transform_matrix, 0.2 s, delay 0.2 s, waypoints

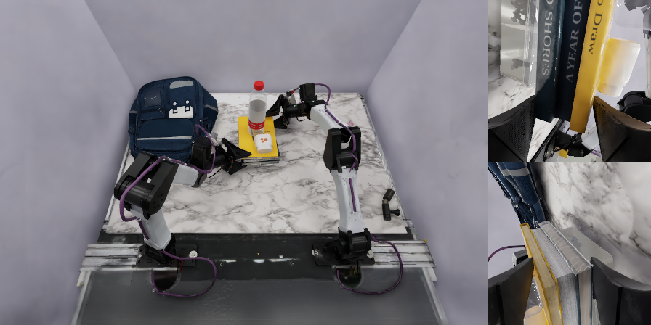R 554 -72 66, 24 87 -42, -10 -41 -91, 64. L 344 33 83, 51 -78 -35, 23 -27 93, 61. Camera -111 43 853, 49 -1 -87, -1 -100 0
right matrix: 0.965 -0.103 0.240 0.554 -0.261 -0.409 0.874 -0.072 0.008 -0.907 -0.422 0.066; gripper: 0.064
left matrix: 0.827 0.232 0.512 0.344 0.560 -0.269 -0.784 0.033 -0.045 0.935 -0.352 0.083; gripper: 0.061

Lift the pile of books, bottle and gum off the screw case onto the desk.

right matrix: 0.964 -0.021 0.264 0.559 -0.251 -0.383 0.889 -0.072 0.082 -0.923 -0.375 0.108; gripper: 0.023
left matrix: 0.842 0.152 0.517 0.346 0.539 -0.253 -0.803 0.031 0.009 0.955 -0.296 0.110; gripper: 0.021
